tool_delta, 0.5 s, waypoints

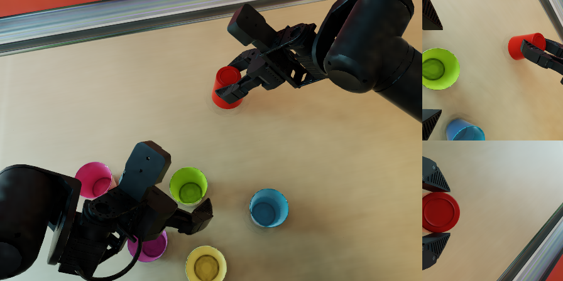R 35 677 401, -52 82 22, 39 0 92, 62. L -50 642 160, 35 81 46, 80 0 -60, 108. Camera 771, 0 93 36, 100 0 0

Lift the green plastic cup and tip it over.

R493516529500500500488 L483498551500500500500
